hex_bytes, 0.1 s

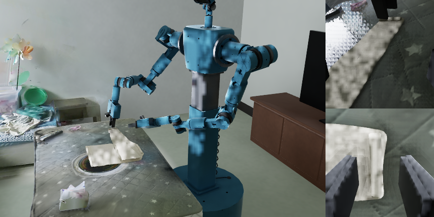R -334 845 2000, -16 99 -7, -41 0 91, 29. L -182 813 1906, -87 32 38, 48 39 79, 71. Base. Camera 877, 0 34 94, 100 0 0

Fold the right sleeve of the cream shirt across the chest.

7F97FE80780080080098E800800800800800800013800800800
